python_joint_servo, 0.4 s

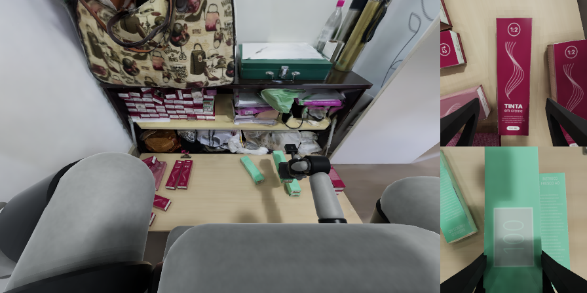R joints 18 15 4 -129 13 77 3, 476 -234 127, 51 0 -86, 0 -100 1, 43. L joints -3 66 -11 -84 -17 -33 -72, 393 397 103, -11 -30 -95, -95 31 2, 65. Torso joints 11. Base. Camera 65 61 718, 70 0 -72, 0 -100 0
right.servo_j([0.310, 0.260, 0.072, -2.249, 0.233, 1.350, 0.057])
right.gripper.move(0.043)
left.servo_j([-0.054, 1.160, -0.200, -1.464, -0.297, -0.580, -1.259])
left.gripper.move(0.065)
torso.move(0.011)
base.move(0.000, 0.000, 0.000)

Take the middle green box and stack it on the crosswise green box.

right.servo_j([0.312, 0.271, 0.088, -2.247, 0.234, 1.342, 0.035])
right.gripper.move(0.037)
left.servo_j([-0.054, 1.160, -0.197, -1.462, -0.300, -0.580, -1.259])
left.gripper.move(0.067)
